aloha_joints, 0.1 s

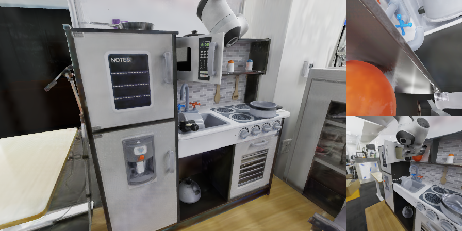R joints -27 32 14 -90 61 135 115, 760 -117 248, 59 56 -57, -75 65 -14, 31. Camera 120 332 290, 81 -49 -33, -52 -85 -3
[-0.463, 0.555, 0.243, -1.566, 1.067, 2.359, 2.009, 0.39]

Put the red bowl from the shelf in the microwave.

[-0.475, 0.551, 0.254, -1.559, 1.090, 2.354, 1.986, 0.38]
